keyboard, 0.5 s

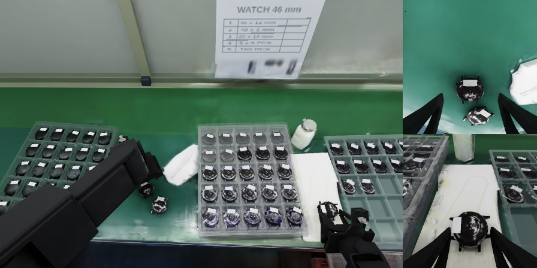R 328 679 180, -3 49 87, 100 0 4, 50. L -186 666 273, -1 100 0, 89 1 46, 71. Camera 670, -2 84 55, 100 3 0

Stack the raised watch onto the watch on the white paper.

R> f4 x5 L> a2 f11
